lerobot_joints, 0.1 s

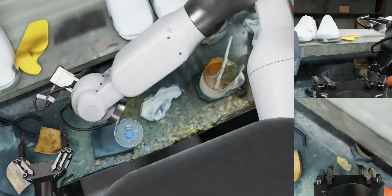R joints -156 -78 91 106 132 -16 56, 380 93 36, 31 18 -93, 62 -78 5, 51. L joints 128 -69 -29 -136 -12 -8 -5, 293 194 157, 95 -16 -27, -16 -99 3, 88. Camera 118 -4 1024, 18 -7 -98, -36 -93 0
{"right_j1.pos": -155.9, "right_j2.pos": -77.6, "right_j3.pos": 90.6, "right_j4.pos": 106.2, "right_j5.pos": 131.6, "right_j6.pos": -15.8, "right_j7.pos": 55.5, "right_grip.pos": 58, "left_j1.pos": 127.7, "left_j2.pos": -68.6, "left_j3.pos": -29.4, "left_j4.pos": -135.5, "left_j5.pos": -12.5, "left_j6.pos": -7.7, "left_j7.pos": -5.5, "left_grip.pos": 100}

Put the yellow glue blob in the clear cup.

{"right_j1.pos": -156.3, "right_j2.pos": -78.5, "right_j3.pos": 89.5, "right_j4.pos": 104.8, "right_j5.pos": 131.3, "right_j6.pos": -15.0, "right_j7.pos": 54.2, "right_grip.pos": 56, "left_j1.pos": 127.7, "left_j2.pos": -68.6, "left_j3.pos": -29.4, "left_j4.pos": -135.5, "left_j5.pos": -12.5, "left_j6.pos": -7.7, "left_j7.pos": -5.5, "left_grip.pos": 100}
